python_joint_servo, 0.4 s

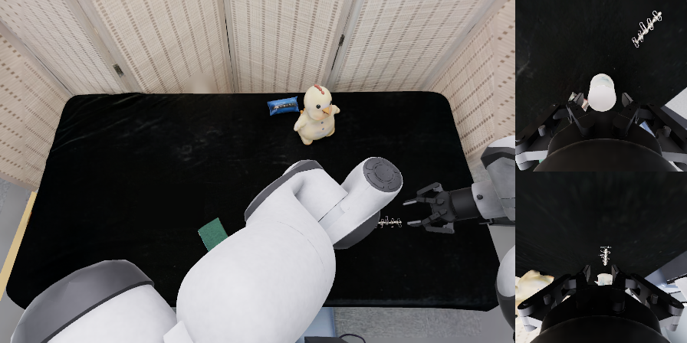R joints -14 28 -22 -120 44 109 -25, 443 -429 75, -1 65 -76, -100 -6 -4, 45. L joints -48 28 0 -113 0 140 -45, 411 -206 85, -1 0 -100, -74 -67 0, 80. Camera 225 -7 843, 40 2 -92, 3 -100 -1
right.servo_j([-0.249, 0.482, -0.390, -2.088, 0.773, 1.899, -0.435])
right.gripper.move(0.045)
left.servo_j([-0.844, 0.483, 0.007, -1.968, -0.008, 2.442, -0.779])
left.gripper.move(0.080)

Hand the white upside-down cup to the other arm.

right.servo_j([-0.246, 0.458, -0.401, -2.099, 0.737, 1.870, -0.394])
left.servo_j([-0.844, 0.499, 0.007, -1.956, -0.008, 2.446, -0.778])
